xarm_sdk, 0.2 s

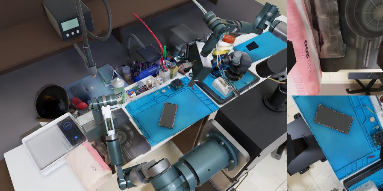R 377 -32 342, 19 19 -96, 87 -48 8, 80. L 424 421 134, 0 1 -100, -1 -100 -1, 80. Camera -135 565 1146, 52 -35 -78, -55 -83 0
right.set_servo_cartesian([376.8, -32.4, 342.3, 175.5, -14.6, 62.2])
right.set_gripper_position(850)
left.set_servo_cartesian([424.2, 420.9, 133.7, -179.4, 0.0, -0.4])
left.set_gripper_position(848)

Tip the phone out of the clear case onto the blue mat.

right.set_servo_cartesian([347.7, -28.4, 299.5, 179.6, -8.9, 60.4])
